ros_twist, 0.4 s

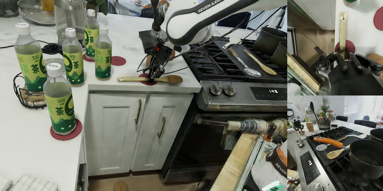R 576 63 18, 11 15 -98, 78 -62 0, 27. Camera 210 625 461, 44 -64 -63, -74 -66 15

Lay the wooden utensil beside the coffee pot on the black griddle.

twist: {linear: {x: -0.001, y: 0.000, z: 0.041}, angular: {x: 0.00, y: 0.00, z: -0.01}}
gripper: {position: 0.000}
